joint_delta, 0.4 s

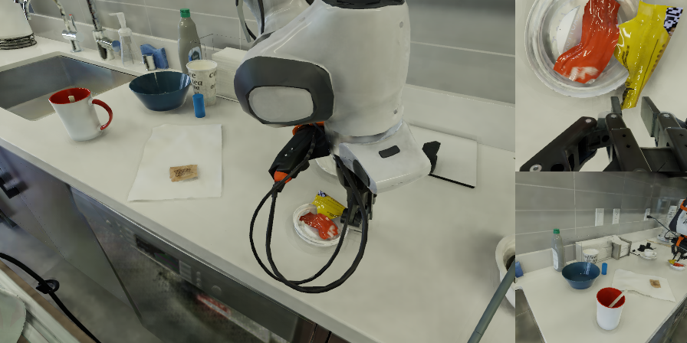R joints -4 26 -36 -128 46 161 13, 436 -412 29, 21 -17 -96, 98 2 21, 26. Camera 66 -427 399, 67 40 -63, 51 -86 0

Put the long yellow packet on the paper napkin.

R500500501497501507500500
